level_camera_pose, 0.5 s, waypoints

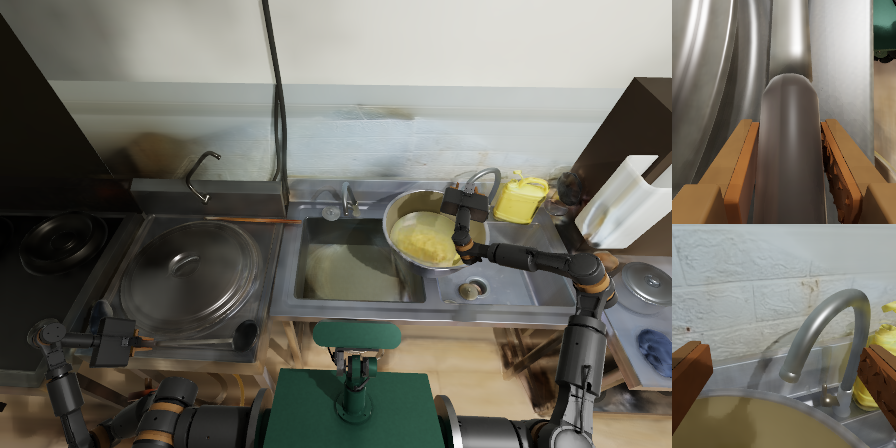R 452 823 850, 34 18 92, 94 1 -34, 55. L -625 1100 405, 61 76 23, 7 23 -97, 22. Camera 1381, 0 77 64, 100 1 0
R613706462534518592594501466055 L344775351561576523507523403022

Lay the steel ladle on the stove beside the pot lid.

R613706462534518592594501466054 L344776351561576522506523403000
